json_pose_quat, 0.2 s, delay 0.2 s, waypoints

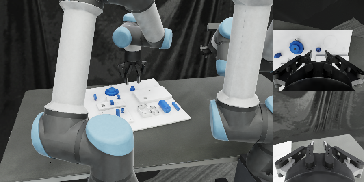R 520 -266 190, 75 -18 -64, -22 -97 1, 34. L 598 72 59, 0 0 -100, 14 -99 0, 46. Camera -603 313 661, 86 -19 -47, -21 -98 0
{"right": {"position": [0.520, -0.266, 0.190], "rotation": [0.053, 0.899, -0.100, 0.424], "gripper": 0.034}, "left": {"position": [0.598, 0.072, 0.059], "rotation": [0.002, -0.997, -0.072, -0.001], "gripper": 0.046}}

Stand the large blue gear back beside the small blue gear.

{"right": {"rotation": [0.054, 0.899, -0.103, 0.422]}, "left": {"position": [0.599, 0.076, 0.061], "rotation": [0.001, -0.997, -0.071, 0.000]}}
